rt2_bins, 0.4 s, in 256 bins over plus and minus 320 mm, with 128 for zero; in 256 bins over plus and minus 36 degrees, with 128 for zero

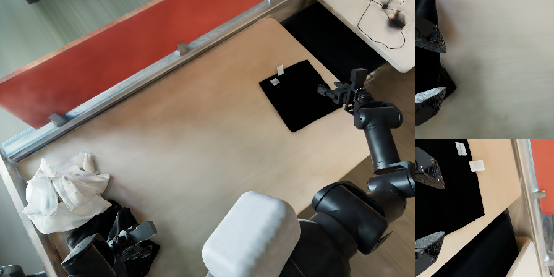R 364 -781 119, 72 -34 -61, -43 -90 0, 71. L 281 245 104, -3 -26 -97, -99 10 0, 56. Camera 160 47 1130, 29 -20 -94, -58 -81 0

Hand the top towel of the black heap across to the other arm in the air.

0 128 128 128 128 128 128 57 128 127 119 128 128 128 101
